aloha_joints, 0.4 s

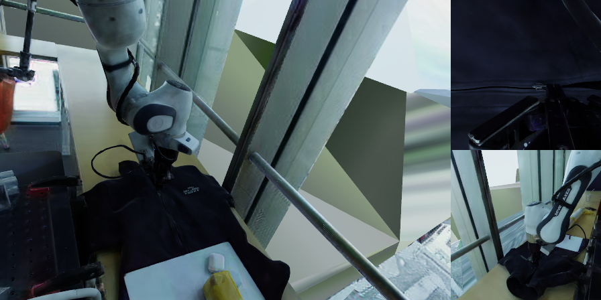R joints 20 48 -3 -108 4 157 14, 585 179 55, 0 1 -100, 0 100 1, 5. Camera 305 -414 608, 56 67 -48, 82 -49 29
[0.344, 0.843, -0.047, -1.882, 0.069, 2.744, 0.249, 0.06]

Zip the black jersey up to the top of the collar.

[0.441, 0.880, -0.053, -1.780, 0.062, 2.667, 0.339, 0.00]
